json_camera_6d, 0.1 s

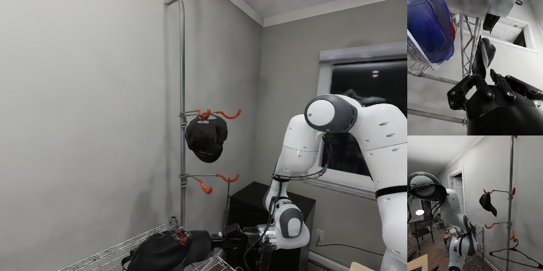R 40 389 727, -100 4 -7, -1 -92 -39, 34. Camera 537, 2 -99 -16
{"arm": {"position": [0.040, 0.389, 0.727], "rotation": [0.080, 0.393, -0.916, -0.008, -0.919, -0.395], "gripper": 0.034}}

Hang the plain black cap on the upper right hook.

{"arm": {"position": [0.028, 0.389, 0.725], "rotation": [0.086, 0.396, -0.914, -0.004, -0.917, -0.398], "gripper": 0.034}}
